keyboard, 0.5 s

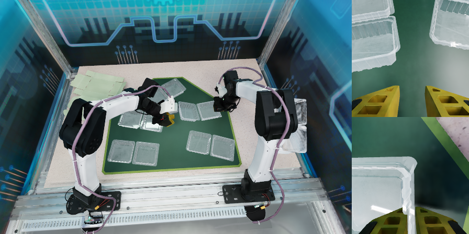R 213 799 550, -21 96 20, 97 17 18, 5. L -18 748 458, 70 71 -4, -3 -3 -100, 25. Camera 824, 0 85 53, 100 0 0

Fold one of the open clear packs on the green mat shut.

R> a2 f13 w2 k1 q2 x5 L> d8 f33 w3 x1
